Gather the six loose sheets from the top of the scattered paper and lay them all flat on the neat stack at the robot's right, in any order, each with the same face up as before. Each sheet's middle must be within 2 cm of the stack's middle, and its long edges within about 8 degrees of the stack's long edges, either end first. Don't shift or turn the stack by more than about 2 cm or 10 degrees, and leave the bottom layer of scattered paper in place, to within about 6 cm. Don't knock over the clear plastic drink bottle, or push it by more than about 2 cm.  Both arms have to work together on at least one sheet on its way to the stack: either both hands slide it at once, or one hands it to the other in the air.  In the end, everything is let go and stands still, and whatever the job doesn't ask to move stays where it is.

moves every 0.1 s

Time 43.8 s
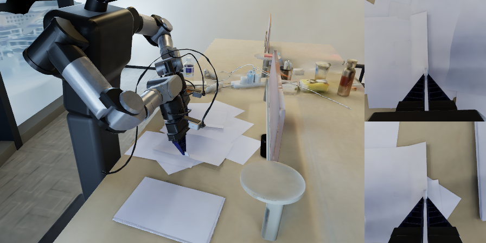C528 R504669490531594485456501410008e457597442 L509669561533594491475500403008e473574624

R499484494500499500492
R497468487
R496454474500498499492
R493448463500497499492e501469458
R491454451e493464448 L498493490500502500492
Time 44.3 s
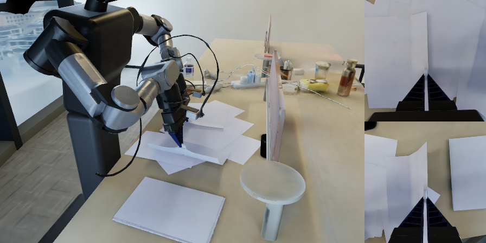C528 R501650476531594486458500409008e456587427 L509669561533594492475500403008e474575623

R490463445500497499492 L496486481500504500492
R487476439 L494483463499505500492
R487485437501498499492 L493484455499504500492
R485497435e448468453 L491488445499505500492
R485505434500499500492e444467461 L490493442499505500492
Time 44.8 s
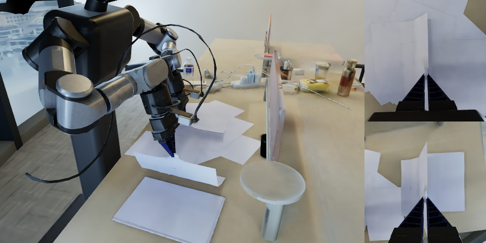C528 R494641443532594487462501408008e436571402 L505662540532594489468500405008e481586610

R484514435 L491498440499504500492
R484520436500499500492 L491503441500504500492e512533445
R484530438 L491508442500505500492e508528444
R485536439 L491512444500504500492
R487543447 L492516447500504500492
